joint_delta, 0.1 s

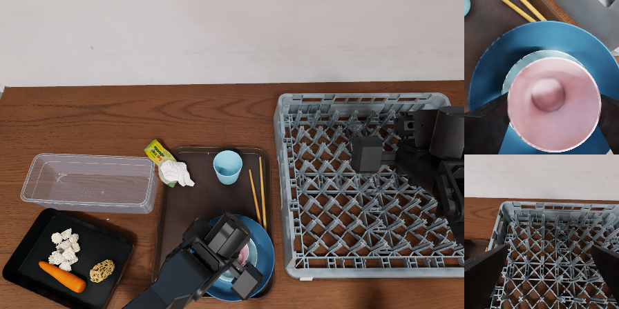R joints -1 70 74 -44 1 0, 353 -256 308, 76 -2 -65, -2 -100 1, 86. L joints -45 72 38 -31 0 0, 195 55 87, 30 -30 -91, -71 -70 0, 69. Camera 61 57 837, 46 -2 -89, -4 -100 0

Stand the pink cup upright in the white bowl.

L501515479539501503517
